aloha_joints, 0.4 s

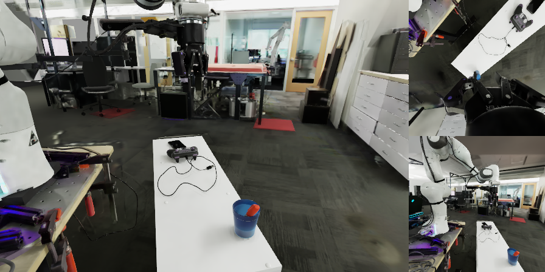R joints -6 -13 20 -141 -1 129 53, 444 94 387, 2 -9 -100, 63 77 -6, 56. Camera 400 -545 485, 11 93 -36, 99 -12 0
[-0.106, -0.233, 0.350, -2.462, -0.020, 2.257, 0.925, 0.64]

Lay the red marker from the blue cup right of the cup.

[-0.183, -0.006, 0.380, -2.337, -0.289, 2.282, 1.287, 0.64]
